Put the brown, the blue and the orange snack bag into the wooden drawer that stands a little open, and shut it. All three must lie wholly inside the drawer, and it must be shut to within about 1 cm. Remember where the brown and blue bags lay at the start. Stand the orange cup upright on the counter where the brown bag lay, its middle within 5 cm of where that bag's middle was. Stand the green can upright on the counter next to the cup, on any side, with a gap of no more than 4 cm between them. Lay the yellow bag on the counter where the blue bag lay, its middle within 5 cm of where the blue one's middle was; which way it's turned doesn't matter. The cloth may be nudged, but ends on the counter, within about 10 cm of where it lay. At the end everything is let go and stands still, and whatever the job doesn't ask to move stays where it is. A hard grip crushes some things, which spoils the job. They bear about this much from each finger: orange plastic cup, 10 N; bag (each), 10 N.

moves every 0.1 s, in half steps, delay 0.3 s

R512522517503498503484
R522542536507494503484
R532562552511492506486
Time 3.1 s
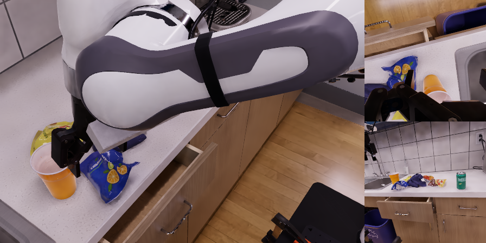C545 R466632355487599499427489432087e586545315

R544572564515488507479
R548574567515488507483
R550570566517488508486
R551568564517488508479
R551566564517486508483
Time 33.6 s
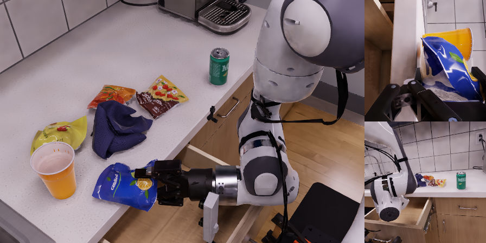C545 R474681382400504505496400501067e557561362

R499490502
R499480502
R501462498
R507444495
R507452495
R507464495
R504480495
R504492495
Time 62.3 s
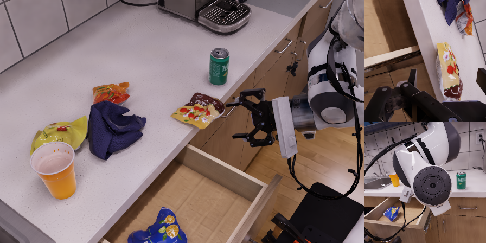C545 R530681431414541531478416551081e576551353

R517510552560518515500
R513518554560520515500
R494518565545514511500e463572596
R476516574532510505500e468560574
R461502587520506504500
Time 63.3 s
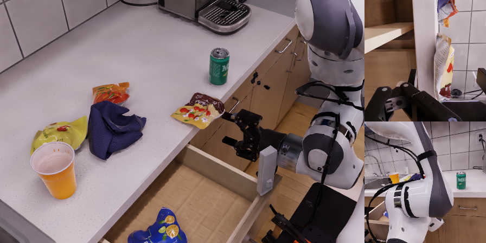C545 R525688434418511556492401508081e566564372

R480486566506502502500
R478486565505502504500
R478486565505502504500
R481486565
R481486565
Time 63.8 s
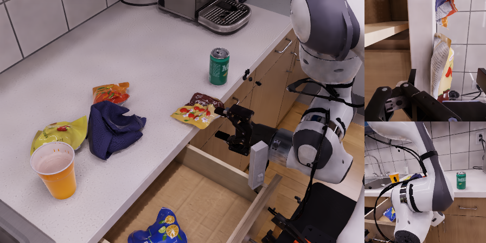C545 R521687438418510556492400506081e565565372

R484486561
R488484560
R493484556
R494484555502502504500
R496484553502502504500
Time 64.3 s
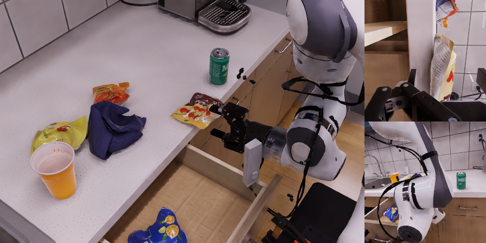C545 R518687440418510556492400505081e564565372

R496484553503502505500
R496486546
R499490533
R501496518
R503498505
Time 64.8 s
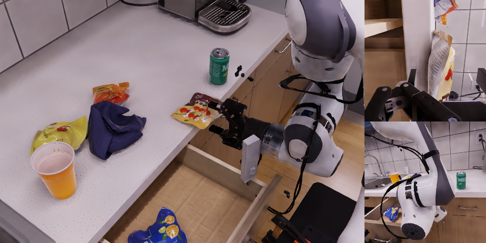C545 R517686444418508556493400505081e563566372

R504500498
R504498495
R501496496
R501494496
R501494496
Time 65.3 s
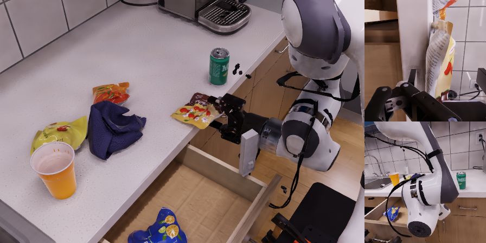C545 R517686448418508557494400504081e562567374

R501494496
R501494496
R501496496
R501496496
R501498498
R501498498
hold
